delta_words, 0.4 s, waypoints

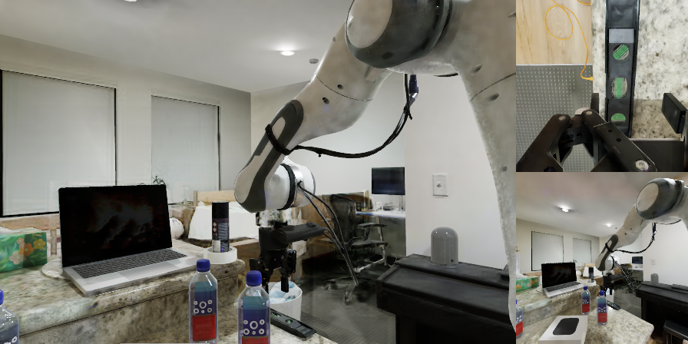R 40 291 778, 3 100 0, -75 2 -66, 65. Camera 365, 0 -1 100, 100 1 0

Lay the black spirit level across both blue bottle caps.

R right 2 down 60 away 5 tipleft 1 close 1
